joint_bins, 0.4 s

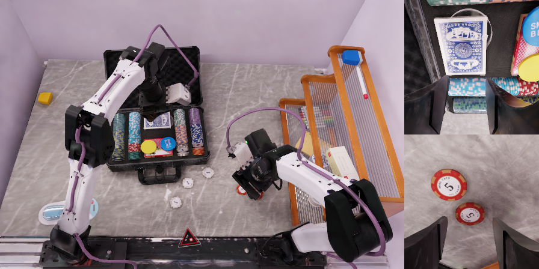R joints 24 78 39 -38 -4 -21, 194 -220 30, 17 15 -97, 71 -70 2, 54. L joints -25 134 130 -80 12 64, 420 117 114, 1 -24 -97, -100 -4 0, 44. Camera -166 1 953, 52 -5 -86, -1 -100 5

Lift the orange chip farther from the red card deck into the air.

128 130 126 131 128 128 156 128 128 117 138 127 127 128
